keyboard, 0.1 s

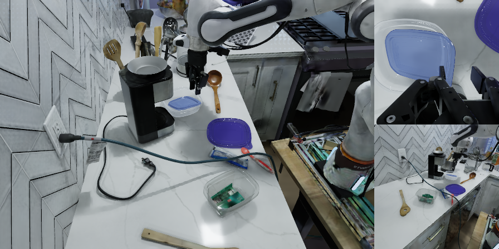R 30 552 848, -4 100 -8, 46 -5 -88, 42. Camera 688, 0 66 76, 100 0 0

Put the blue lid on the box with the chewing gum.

> a1 f9 s1 x1
